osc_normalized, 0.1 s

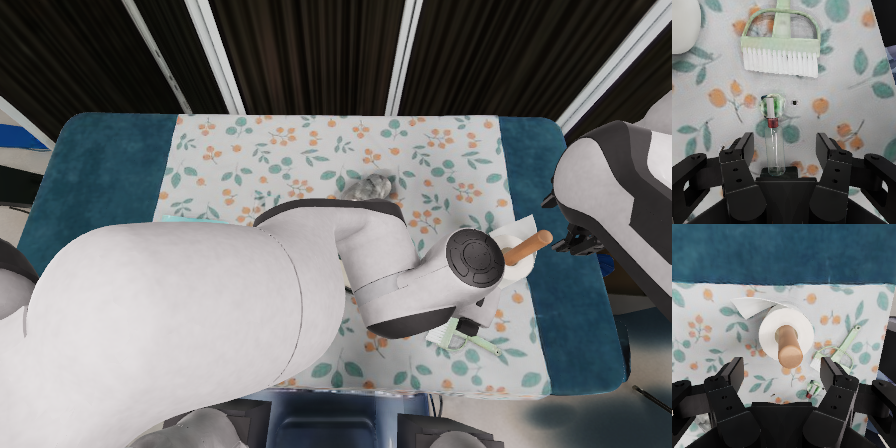R 413 -345 273, 0 2 -100, -100 -9 0, 68. L 300 -149 117, 4 -1 -100, -93 36 -4, 55. Camera 150 -3 831, 39 3 -92, 8 -100 0

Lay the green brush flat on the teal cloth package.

[-0.074, -0.173, 0.015, -0.008, 0.001, 0.001, -0.74, -0.062, -0.155, -0.009, -0.004, -0.003, -0.016, -0.21]
